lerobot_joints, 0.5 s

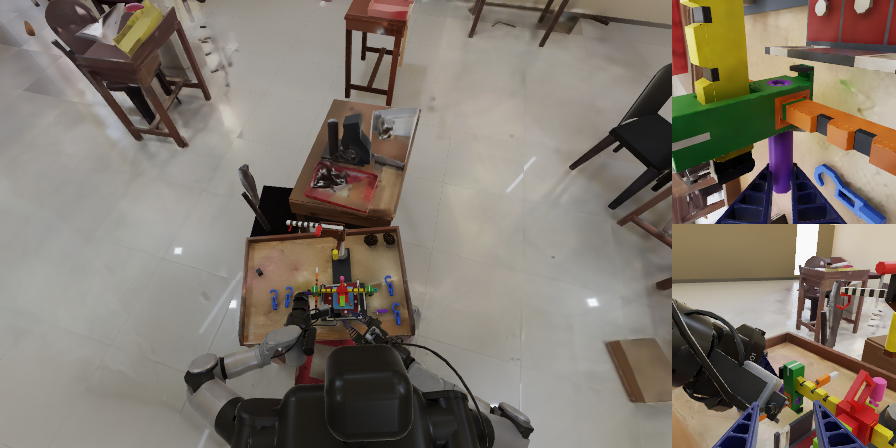R joints 4 -49 43 -131 84 7 13, 312 -9 238, 67 75 -1, 75 -66 7, 36. L joints -35 52 -62 -121 -8 69 93, 438 150 112, 78 -11 -62, -62 -2 -78, 13. Camera 51 19 1338, 50 -1 -87, -4 -100 -2
{"right_j1.pos": 3.6, "right_j2.pos": -49.3, "right_j3.pos": 43.4, "right_j4.pos": -130.9, "right_j5.pos": 84.4, "right_j6.pos": 7.3, "right_j7.pos": 13.4, "right_grip.pos": 34, "left_j1.pos": -34.7, "left_j2.pos": 52.3, "left_j3.pos": -62.5, "left_j4.pos": -121.3, "left_j5.pos": -8.3, "left_j6.pos": 68.6, "left_j7.pos": 93.4, "left_grip.pos": 13}

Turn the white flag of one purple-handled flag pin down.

{"right_j1.pos": 3.6, "right_j2.pos": -49.3, "right_j3.pos": 43.4, "right_j4.pos": -130.9, "right_j5.pos": 84.4, "right_j6.pos": 7.3, "right_j7.pos": 13.4, "right_grip.pos": 34, "left_j1.pos": -32.4, "left_j2.pos": 51.2, "left_j3.pos": -63.4, "left_j4.pos": -120.4, "left_j5.pos": -15.9, "left_j6.pos": 67.5, "left_j7.pos": 90.9, "left_grip.pos": 0}
